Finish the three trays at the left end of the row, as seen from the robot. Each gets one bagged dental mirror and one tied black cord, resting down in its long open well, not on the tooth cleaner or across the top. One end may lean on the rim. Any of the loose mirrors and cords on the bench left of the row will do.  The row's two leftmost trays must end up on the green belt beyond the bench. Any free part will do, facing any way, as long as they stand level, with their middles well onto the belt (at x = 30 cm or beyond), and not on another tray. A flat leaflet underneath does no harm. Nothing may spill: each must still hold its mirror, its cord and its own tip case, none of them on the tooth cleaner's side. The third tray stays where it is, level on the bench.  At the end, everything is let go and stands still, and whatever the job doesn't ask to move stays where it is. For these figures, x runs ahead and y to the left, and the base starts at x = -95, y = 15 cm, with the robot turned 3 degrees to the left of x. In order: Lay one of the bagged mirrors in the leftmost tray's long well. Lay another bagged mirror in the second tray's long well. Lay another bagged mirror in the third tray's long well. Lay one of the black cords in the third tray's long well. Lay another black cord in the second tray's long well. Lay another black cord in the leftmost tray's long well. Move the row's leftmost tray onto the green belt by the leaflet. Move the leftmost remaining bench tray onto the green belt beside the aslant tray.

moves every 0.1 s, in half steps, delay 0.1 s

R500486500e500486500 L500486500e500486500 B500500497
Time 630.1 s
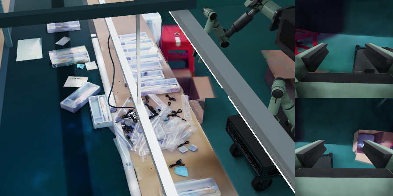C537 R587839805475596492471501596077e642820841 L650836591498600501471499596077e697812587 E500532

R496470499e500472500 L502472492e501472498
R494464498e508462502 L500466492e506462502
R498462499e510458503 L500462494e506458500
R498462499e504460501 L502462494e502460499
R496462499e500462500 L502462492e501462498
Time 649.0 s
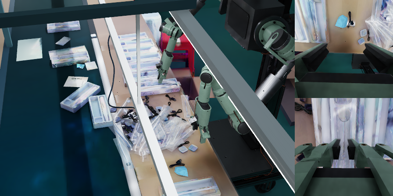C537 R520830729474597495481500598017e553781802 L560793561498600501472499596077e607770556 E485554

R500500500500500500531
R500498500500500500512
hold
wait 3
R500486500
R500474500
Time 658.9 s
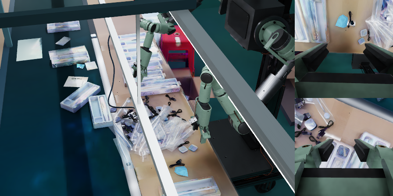C537 R484821716473594479439500579048e538772796 L561793561498600501472499596077e607770556 E485554

R448496383496464504500
R450494383496464504500
R450494383496464502500e472458409
R452494387494466502500e476454408
R456494391494470502500
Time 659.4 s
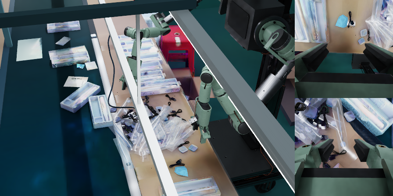C537 R471821686480593469415500553048e529763776 L561793561498600501472499596077e607770556 E485554

R467496421496478502500
R481494448498488500500
R490496478
R498496494
hold
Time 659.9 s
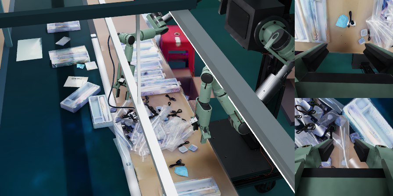C537 R465820671485592464409501541048e525754763 L561793561498600501471499596077e607770556 E485554

hold
R504510510500500500489
R508520518500500500489
R513542532500500500492
R519560544
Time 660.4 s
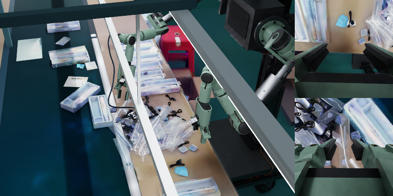C537 R466823673484592463409501541035e526756765 L561793561498600501471499596077e607770556 E485554

R513564532
R506560516e528526505
R502542504e522518494
R504530500
R502516500
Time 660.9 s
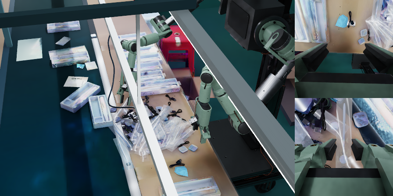C537 R468837679484592464409501541035e531763770 L561793561498600501472499596077e607770556 E485554

R500506500
hold
hold
hold
hold
R500500500500502500464
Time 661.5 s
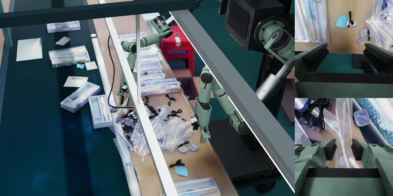C537 R468838679484592463409501541035e532764769 L561793561498600501472499596077e607770556 E485554

R500500500500502500464
R500500500500500500474
R500500500500500500483
R500500500500500500483
R500500500500500500483
R500484500
R500468500
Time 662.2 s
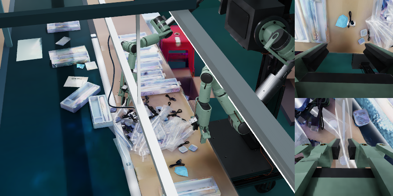C537 R468838679484592464409500541017e531764770 L561793561498600501472499596077e607770556 E485554

R500436500
R498412500
R506424524500506500490
R513446548502512500490
R526478587506520498490
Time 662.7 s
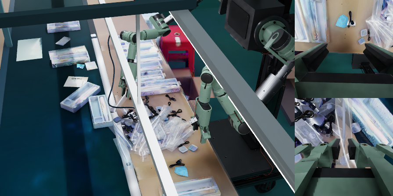C537 R470821681483592464410501544017e529762773 L561793561498600501471499596077e607770556 E485554

R536496615508528496490e533542567
R541506629508530494490e541544573
R541504629508530494490
R541504631508530494490
R541504631506532494490
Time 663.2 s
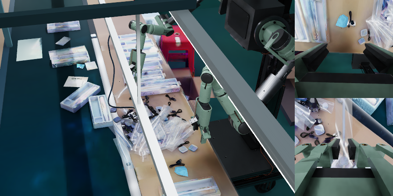C537 R479820711480595475424501566017e536771790 L561793561498600501471499596077e607770556 E485554

R541504631506532494490
R541504631506530494490
R543502631506530494490
R543502631506530492490
R543502629506530492490
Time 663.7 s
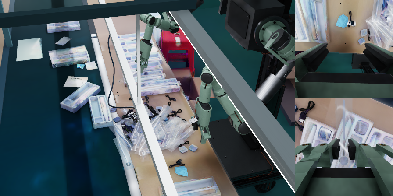C537 R490820745479597486447500585017e547776811 L561793561498600501471499596077e607770556 E485554

R543502629504532492490
R543502627504530492490
R541502625504530492490e557498567
R530514593502522494490e553500549
R523524564502516494490
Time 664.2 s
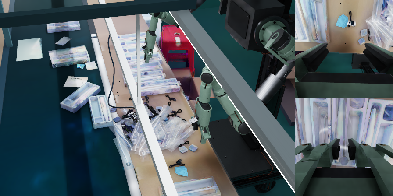C537 R500820777483598495472500596017e559776829 L561793561498600501471499596077e607770556 E485554

R513538532500508496490
R504550510
R502540502
R502526500
R500514500
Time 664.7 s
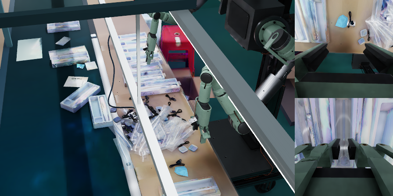C537 R502829784485599496478501598017e568777834 L560793561498600501472499596077e607770556 E485554

R500504500
hold
hold
R502500500500500500532
R502500500500500500532
R500500500500500500529
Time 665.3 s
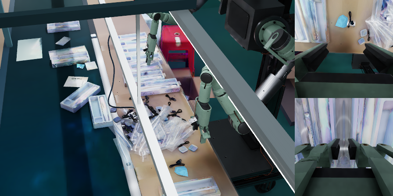C537 R502830784485599496478501598028e568777834 L560793561498600501472499596077e607770556 E485554

R500500500500500500511
hold
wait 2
R500488500
R500478500
R500464496
